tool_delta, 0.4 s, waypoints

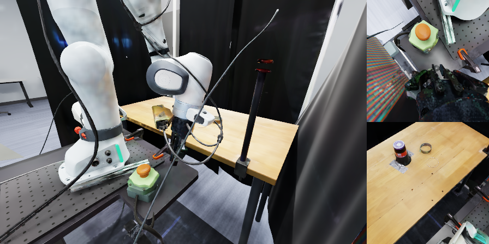R -35 333 440, -24 97 -6, -23 0 97, 19. Camera 383, 0 39 92, 100 0 0

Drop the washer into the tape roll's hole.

R401627444503497488481
